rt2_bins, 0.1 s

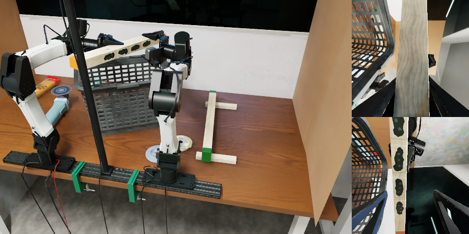R 324 -88 428, 22 97 10, -2 -10 100, 86. L 319 16 408, 20 -97 -13, 6 -12 99, 39. Camera -777 -413 853, 81 14 -56, 18 -98 1

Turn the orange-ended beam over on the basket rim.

0 128 128 128 128 128 128 33 128 128 128 127 128 128 255
